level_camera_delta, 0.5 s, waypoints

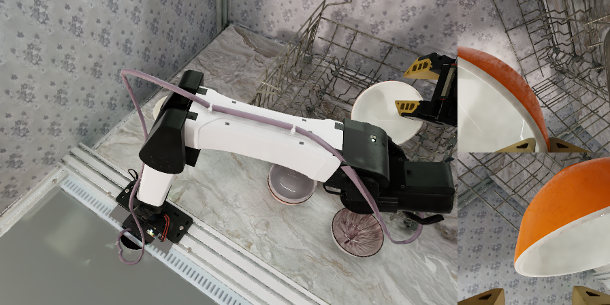R 295 345 339, -36 65 66, -22 63 -74, 39. L 255 443 315, 37 42 83, -48 85 -22, 5. Camera 706, 1 85 53, 100 -1 0

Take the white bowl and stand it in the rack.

R490527542503500500494 L499500500499500500495
